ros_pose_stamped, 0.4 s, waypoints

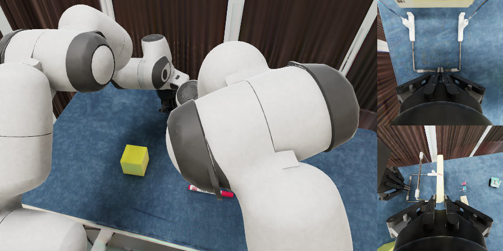R 564 30 113, 51 -4 -86, -14 -99 -4, 19. L 647 182 26, -3 -17 -98, -99 15 0, 1. Camera -99 -95 872, 63 18 -75, 28 -96 0
right_pose: {position: {x: 0.5640, y: 0.0302, z: 0.1135}, orientation: {x: 0.961, y: -0.073, z: 0.267, w: 0.000}}
right_gripper: {position: 0.0190}
left_pose: {position: {x: 0.6465, y: 0.1820, z: 0.0264}, orientation: {x: 0.650, y: -0.755, z: 0.055, w: 0.067}}
left_gripper: {position: 0.0012}

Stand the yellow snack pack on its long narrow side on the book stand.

right_pose: {position: {x: 0.5715, y: 0.0458, z: 0.1046}, orientation: {x: 0.961, y: -0.076, z: 0.267, w: 0.002}}
right_gripper: {position: 0.0004}
left_pose: {position: {x: 0.6431, y: 0.1826, z: 0.0114}, orientation: {x: 0.645, y: -0.760, z: 0.056, w: 0.063}}
left_gripper: {position: 0.0000}
